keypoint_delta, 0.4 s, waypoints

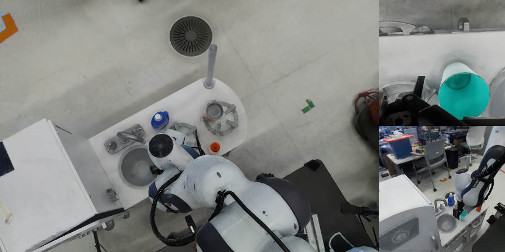R -55 1297 86, 5 99 -10, -90 0 -44, 88. Camera 1351, 0 98 18, 100 0 0

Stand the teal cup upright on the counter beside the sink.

R498434507503501501495500497
